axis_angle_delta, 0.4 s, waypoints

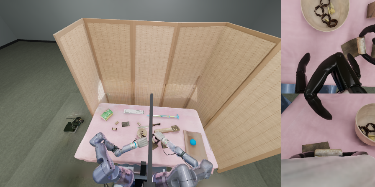R 358 -96 56, -30 60 -75, 89 45 1, 49, tips -11 90 121, -24 131 139, -28 80 91, -40 81 72, -56 80 65. L 321 8 88, 8 -14 -99, 22 -96 16, 86, tips 38 74 129, 50 148 132, 42 81 77, 52 80 59, 66 80 48. Camera -103 27 1233, 69 4 -72, 8 -100 2

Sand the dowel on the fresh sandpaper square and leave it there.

right position: -0.4 -2.4 -3.7; rotation: -0.87 -0.43 0.23 10.3; gripper: 3.0; thumb: 0.0 -0.1 0.1; middle: 0.0 0.0 0.0
left position: -2.1 -2.6 -6.0; rotation: 0.90 0.35 -0.26 15.8; gripper: 10.3; thumb: 0.1 -0.5 0.2; index: -0.1 0.5 -0.1; middle: 0.0 0.0 0.0
